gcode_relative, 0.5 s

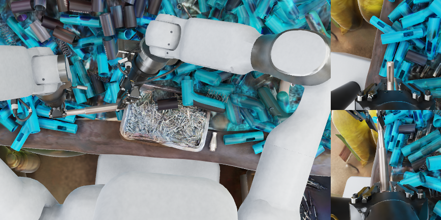R 303 120 108, -46 41 -79, 89 21 -41, 21. L 267 268 117, -15 6 -99, 96 23 -14, 17. Camera 115 -30 1260, 16 1 -99, 9 -100 0

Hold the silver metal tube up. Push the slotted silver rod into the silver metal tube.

T1 G91 G1 X0.0 Y-0.2 Z-0.3 A0.0 B0.0 C0.0 S0.0
T2 G91 G1 X1.9 Y-9.2 Z-4.4 A-3.6 B-0.7 C-0.2 S0.0
